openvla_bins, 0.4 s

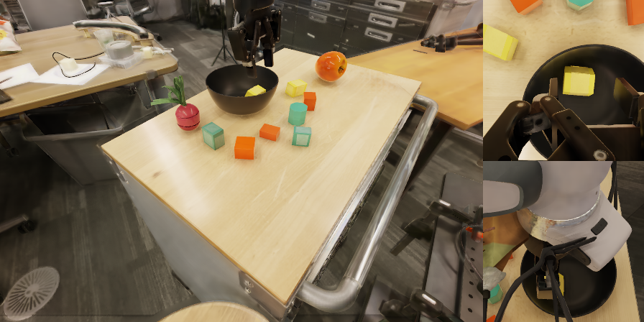R 42 -202 512, 16 74 66, -62 59 -52, 60. Camera 313, -2 -71 -70

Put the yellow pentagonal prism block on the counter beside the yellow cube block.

122 122 135 127 134 134 173
